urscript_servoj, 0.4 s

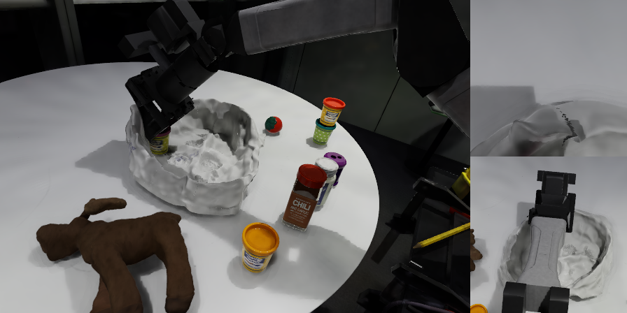R joints 15 149 127 -26 0 0, 609 161 52, 66 17 -73, 25 -97 0, 47. Camera 213 468 348, 45 -69 -57, -78 -62 13
servoj([0.2595, 2.6001, 2.2249, -0.4475, 0.0045, 0.0002])
rq_move(91)

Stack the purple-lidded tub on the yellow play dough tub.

servoj([0.2593, 2.5777, 2.2771, -0.5310, 0.0009, 0.0032])
rq_move(147)
